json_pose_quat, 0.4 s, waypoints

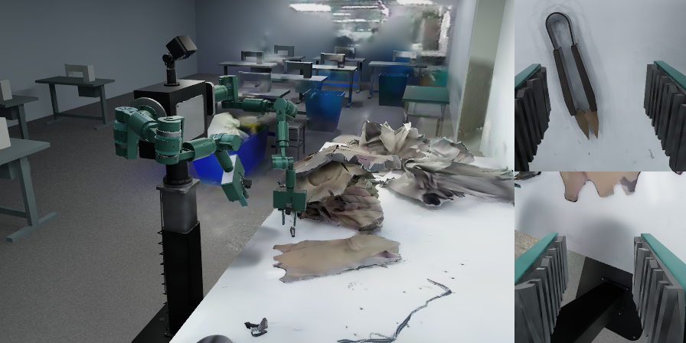R 365 -222 332, 17 46 -87, 25 -88 -41, 30. L 430 178 60, 0 0 -100, -99 -13 0, 46. Camera 949 -1676 1015, -32 88 -34, 94 34 0
{"right": {"position": [0.365, -0.222, 0.332], "rotation": [0.225, -0.963, -0.102, -0.112], "gripper": 0.030}, "left": {"position": [0.430, 0.178, 0.060], "rotation": [0.000, -0.751, 0.660, 0.001], "gripper": 0.046}}

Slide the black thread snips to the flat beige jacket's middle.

{"left": {"position": [0.438, 0.186, 0.063], "rotation": [0.000, -0.762, 0.648, 0.001]}}
